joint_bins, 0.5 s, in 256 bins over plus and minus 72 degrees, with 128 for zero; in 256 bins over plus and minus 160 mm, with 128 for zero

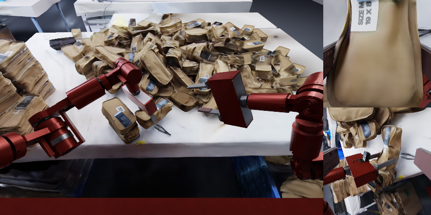R joints 144 -77 -107 -112 48 99 89, 497 -126 256, 60 56 -57, -35 -46 -82, 93. L joints -143 -106 143 -54 -38 86 -5, 568 64 68, 7 -23 -97, -74 -67 10, 80. Torso joints 588. Base. Head 0 49. Camera 110 2 653, 66 0 -76, 0 -100 0

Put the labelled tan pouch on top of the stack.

128 128 128 128 128 128 128 255 107 127 124 126 115 143 123 109 128 128 128 128 128 128
